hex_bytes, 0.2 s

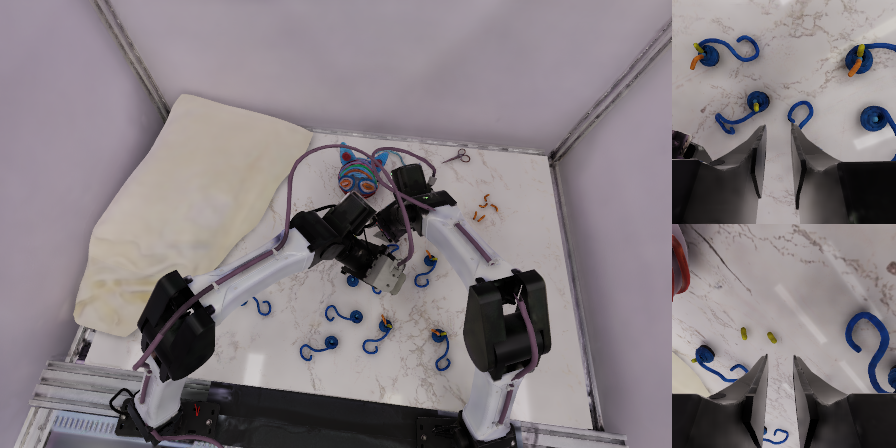R 106 804 380, -17 91 36, 58 39 -71, 20. L 100 752 249, 70 67 -23, -51 26 -82, 20. Camera 864, 1 90 44, 100 -1 0

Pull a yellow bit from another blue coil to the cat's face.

83F8FC75675D6F67E4BF67F873E8707F37FA7D6C5A
